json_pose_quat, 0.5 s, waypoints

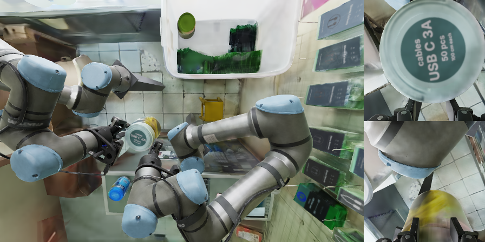R -11 -91 702, 5 21 -98, -95 -30 -11, 41. L -49 39 700, 12 -17 -98, -95 -30 -7, 40. Camera 242 -41 1257, -18 -10 -98, 70 -71 -6
{"right": {"position": [-0.011, -0.091, 0.702], "rotation": [0.099, -0.805, 0.583, 0.039], "gripper": 0.041}, "left": {"position": [-0.049, 0.039, 0.700], "rotation": [0.033, 0.799, -0.592, 0.101], "gripper": 0.040}}

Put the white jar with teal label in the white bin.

{"right": {"position": [0.071, -0.078, 0.718], "rotation": [0.102, -0.798, 0.593, 0.041], "gripper": 0.040}, "left": {"position": [0.037, 0.050, 0.717], "rotation": [0.036, 0.791, -0.603, 0.100]}}
